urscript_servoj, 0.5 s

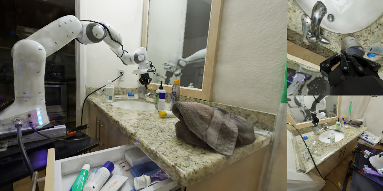R joints -8 47 3 -68 -5 130 -13, 817 -94 104, 24 -6 -97, -13 99 -9, 5. Camera -221 -821 208, 80 58 -14, 59 -80 6
servoj([-0.1444, 0.8279, 0.0554, -1.1857, -0.0897, 2.2657, -0.2329])
rq_move(241)

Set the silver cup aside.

servoj([-0.1426, 0.8362, 0.0561, -1.1763, -0.0918, 2.2614, -0.2302])
rq_move(248)
